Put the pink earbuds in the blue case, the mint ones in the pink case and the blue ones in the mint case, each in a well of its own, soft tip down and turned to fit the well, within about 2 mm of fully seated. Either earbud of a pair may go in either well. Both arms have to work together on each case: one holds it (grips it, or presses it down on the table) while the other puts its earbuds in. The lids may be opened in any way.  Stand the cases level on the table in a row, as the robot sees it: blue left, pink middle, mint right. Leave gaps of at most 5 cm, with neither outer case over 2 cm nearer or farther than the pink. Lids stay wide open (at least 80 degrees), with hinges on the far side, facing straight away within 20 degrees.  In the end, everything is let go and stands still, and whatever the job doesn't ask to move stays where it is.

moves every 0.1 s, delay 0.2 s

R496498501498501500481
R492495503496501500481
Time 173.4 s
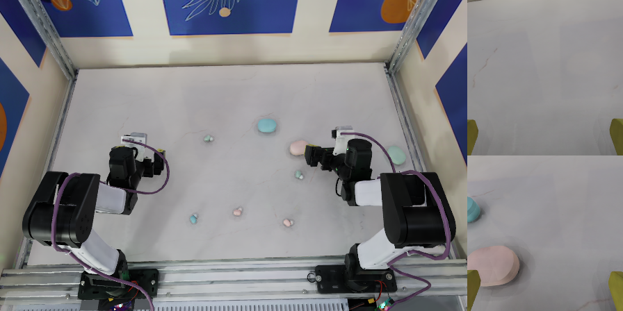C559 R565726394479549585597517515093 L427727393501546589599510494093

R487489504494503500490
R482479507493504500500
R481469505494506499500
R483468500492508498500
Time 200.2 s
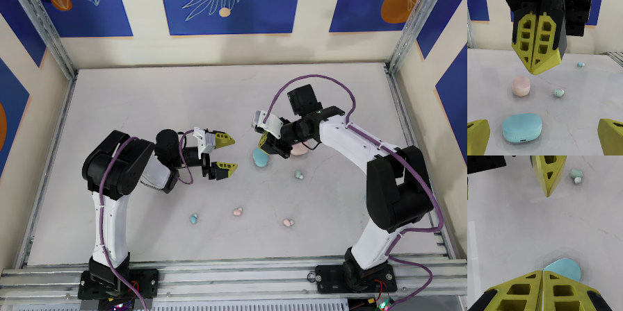C559 R515711384434573515523500597000 L499713379600503508508496400076

hold
R502503502500497499540
R503506503499493497540
R505510505498487496540
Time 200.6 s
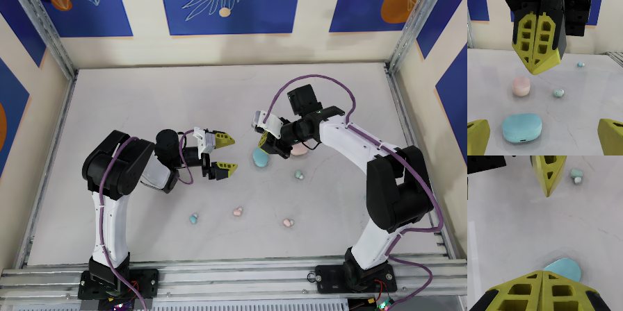C559 R515711384434573515522500597018 L499713379600503508508496400076

R506511505498481496535
R509512502497477498525
R510513497496475499508
R510512493495474502500
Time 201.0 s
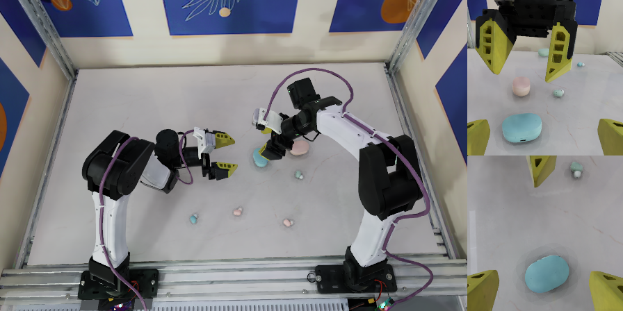C559 R517714390435576507509498600073 L499713379600503508508496400076

R509511490494474504500
R507511487494477505500
R505511485494480506500
R499513482494485505500
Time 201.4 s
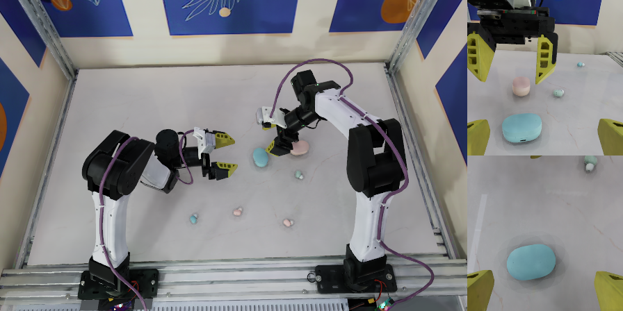C559 R521719394435575492487499599073 L499713379600503508508496400076

R496513483495489504500
R494512485495492503500
R494510487495495503500
R494510487494496502500
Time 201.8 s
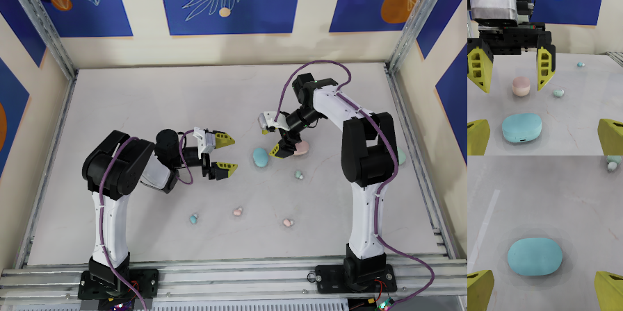C559 R521723392434573484476499597073 L499713379600503508508496400076

R494510488494498502500
R494511488495498502500
R493512488495499501500
R492514488495499501500
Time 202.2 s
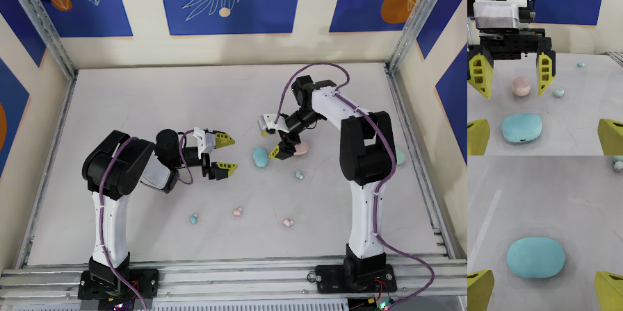C559 R521724392434573483474499597073 L499713379600503508508496400076

R493513488494499501500
R493511488494498501500
R494509487494499501500
R494508487494499501500
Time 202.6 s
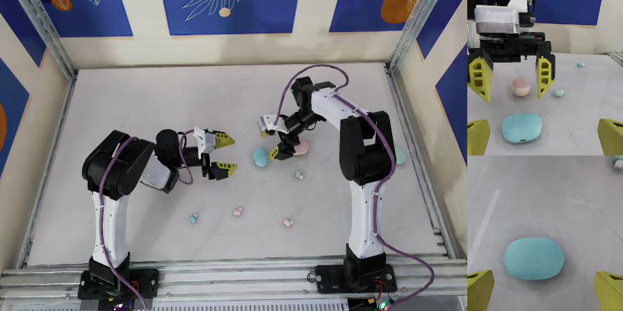C559 R520726392433573483474499597073 L499713379600503508508496400076

R494506487495499501500
R494506487494499501500
R494505489495499501500
R496503493496499501500
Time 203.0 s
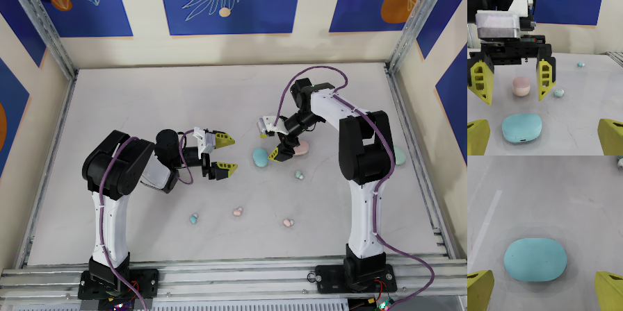C559 R520727391433572481473500596073 L499713379600503508508496400076

R499503495497500500500
R501502497
R501501497
R501500498
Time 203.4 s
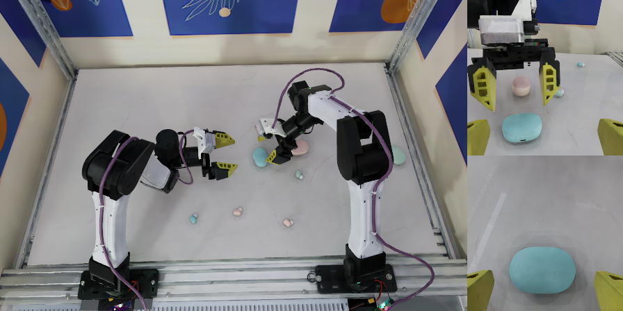C559 R519728389433571479473502596073 L499713379600503508508496400076

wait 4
R499504498
R497508497
R497507498
R495508501
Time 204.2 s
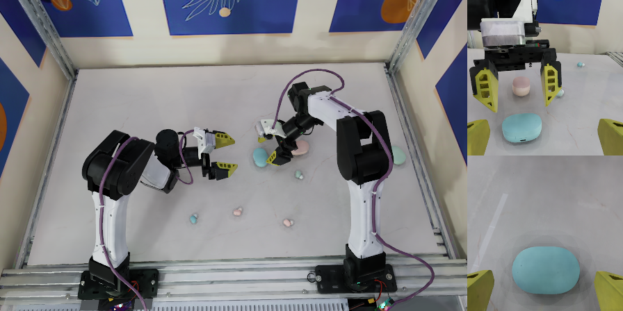C559 R519729388433571478473505596073 L499713379600503508508496400076

R494508505504501501500
R494510506504501501500
R494507507504501501500
R495507507504500500500
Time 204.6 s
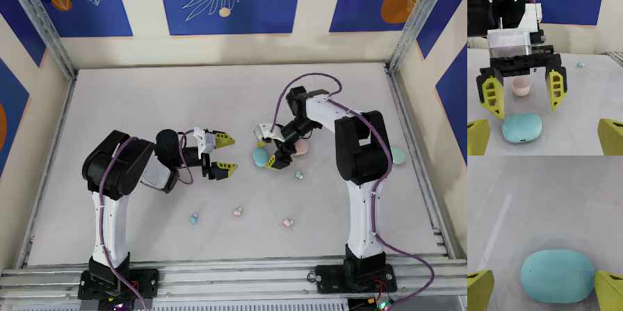C559 R518731386433570477474506596073 L499713379600503508508496400076

R495509504504500500500
R495511504504500500500
R497510503503500499500
R499508502502500498500
